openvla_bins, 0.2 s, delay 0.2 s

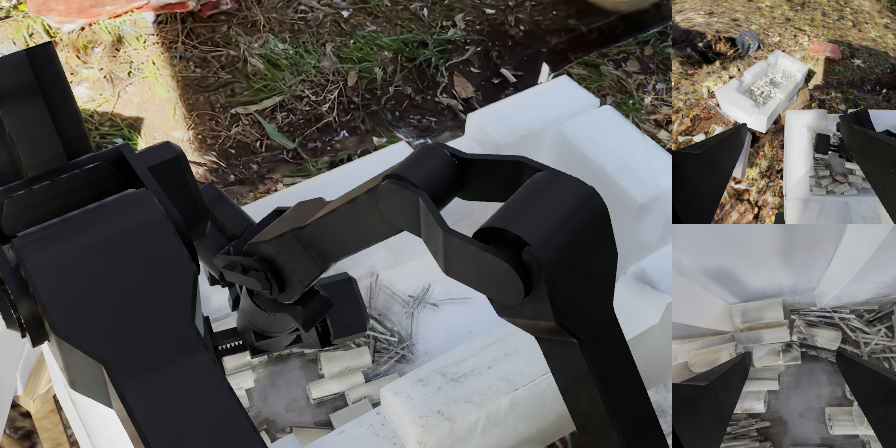R -75 125 1011, -15 40 90, 94 -23 26, 78. L -195 10 655, -40 -5 92, 85 -39 35, 86. Camera 850, 0 -68 -73

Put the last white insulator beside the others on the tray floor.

130 128 129 128 130 128 88 128 128 128 128 128 128 255
